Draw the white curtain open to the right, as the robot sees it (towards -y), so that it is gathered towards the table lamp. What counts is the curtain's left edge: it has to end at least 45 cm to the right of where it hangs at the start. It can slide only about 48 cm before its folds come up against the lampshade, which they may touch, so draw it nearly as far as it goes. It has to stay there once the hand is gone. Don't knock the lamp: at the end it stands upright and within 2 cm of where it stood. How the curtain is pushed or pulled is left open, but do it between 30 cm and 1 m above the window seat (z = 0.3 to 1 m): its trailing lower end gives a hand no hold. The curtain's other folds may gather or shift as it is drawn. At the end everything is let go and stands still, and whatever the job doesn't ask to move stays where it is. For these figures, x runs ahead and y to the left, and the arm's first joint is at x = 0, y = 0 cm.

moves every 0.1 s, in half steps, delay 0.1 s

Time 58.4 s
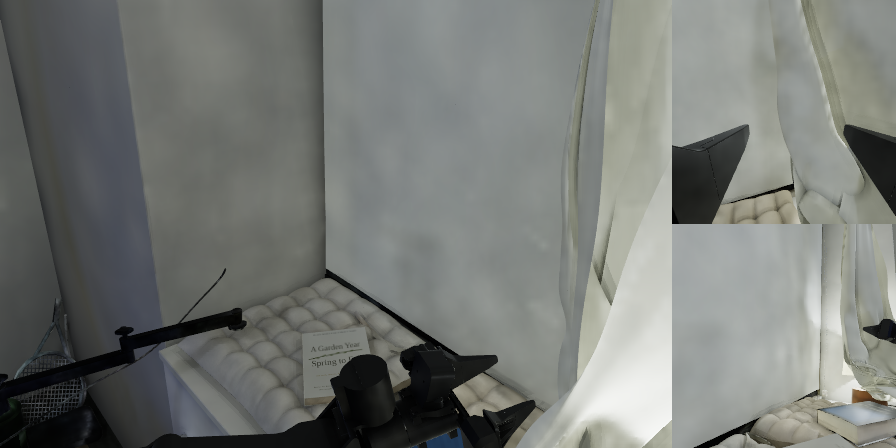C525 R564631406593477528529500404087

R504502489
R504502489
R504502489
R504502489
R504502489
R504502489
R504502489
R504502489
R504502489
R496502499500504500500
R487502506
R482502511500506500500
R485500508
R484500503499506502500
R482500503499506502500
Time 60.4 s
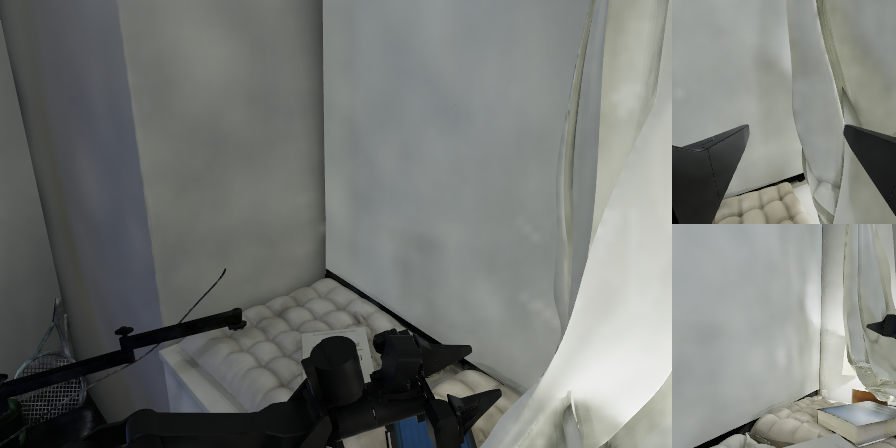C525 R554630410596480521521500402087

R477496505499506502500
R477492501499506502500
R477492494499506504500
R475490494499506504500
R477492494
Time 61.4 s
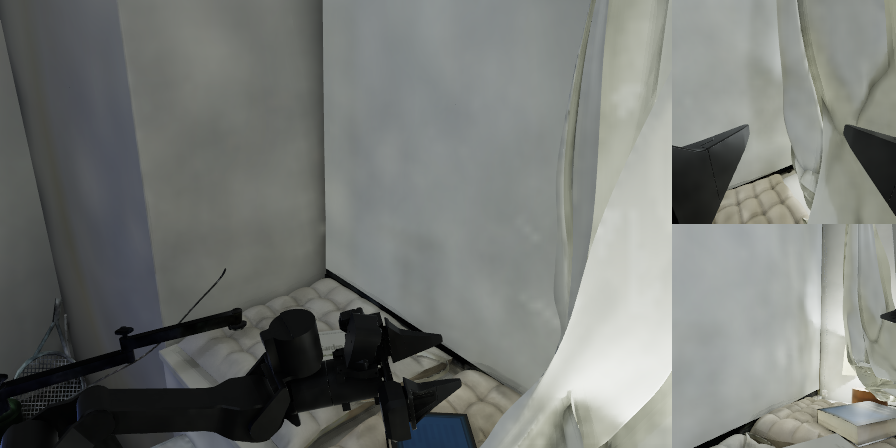C525 R543624408598484511511500401087

R485482489499508504500
R482478490499508502500
R486482491501506503500
R493490496
hold
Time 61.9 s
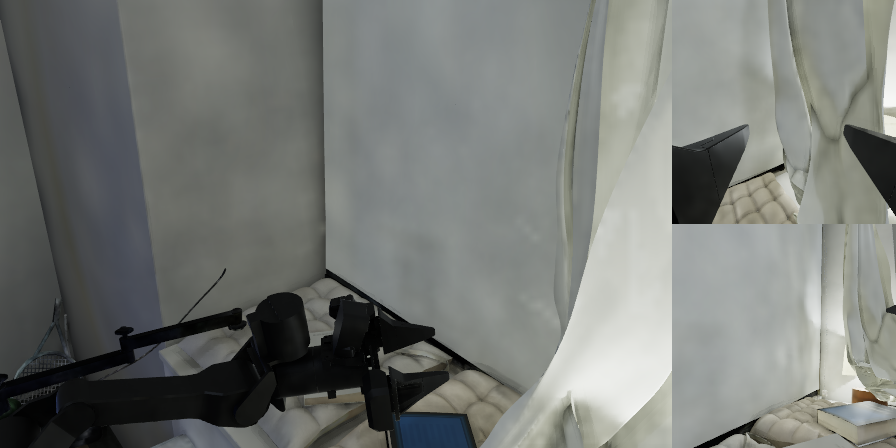C525 R540620405599487505505499400087

hold
hold
hold
hold
hold
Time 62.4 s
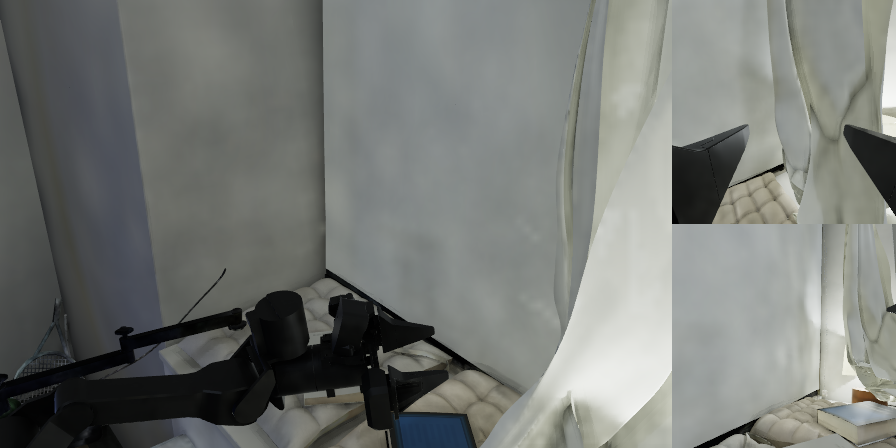C525 R539619405599487505505499400087

hold
hold
hold
hold
hold
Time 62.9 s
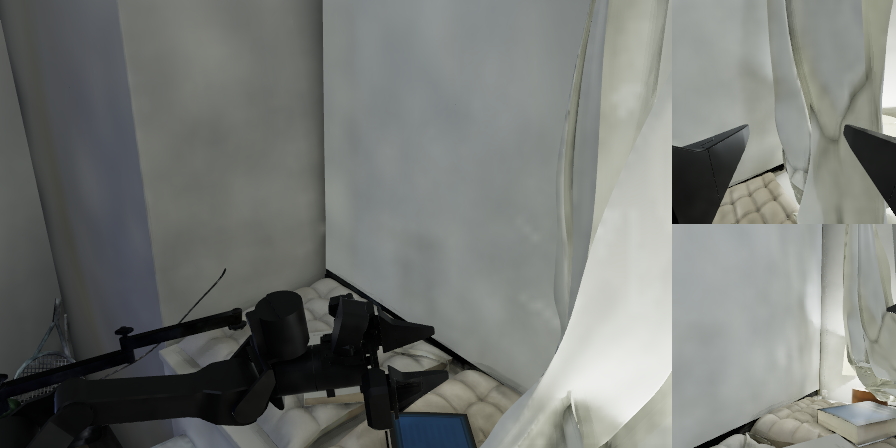C525 R539619405599487505505499400087

hold
hold
hold
hold
hold
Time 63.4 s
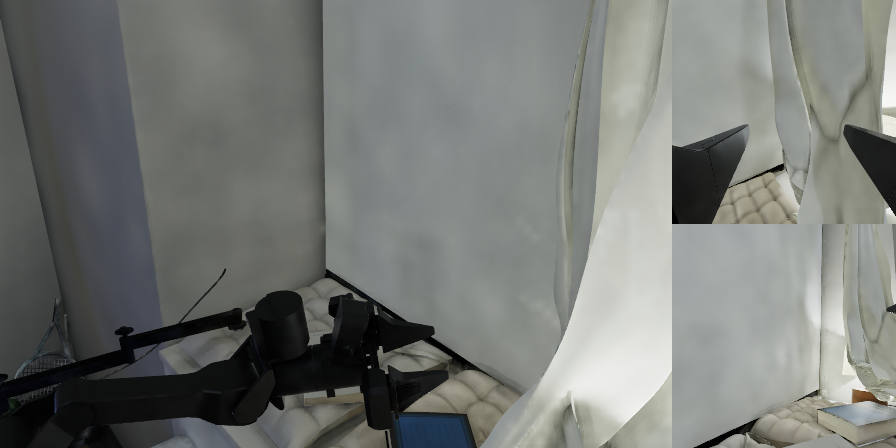C525 R539619405599487505505499400087

done
